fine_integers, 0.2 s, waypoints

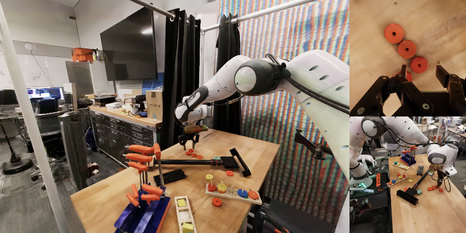R 676 -209 45, -2 0 -100, 49 87 -1, 51. Camera 140 457 474, 68 -69 -24, -71 -70 -2
67584,-20897,4546,-7960,-30234,93,5136

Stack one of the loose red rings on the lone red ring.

68102,-21246,4361,-8276,-30242,-60,5155
